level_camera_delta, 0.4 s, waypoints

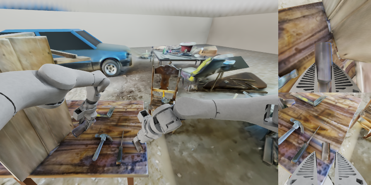R 10 556 431, -25 87 43, 87 0 50, 61. L -376 588 547, -42 91 2, -79 -38 48, 44. Base. Camera 667, 0 50 87, 100 0 0

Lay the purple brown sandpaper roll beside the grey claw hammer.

R500500500500500500502 L506500477500485500456 B500500500
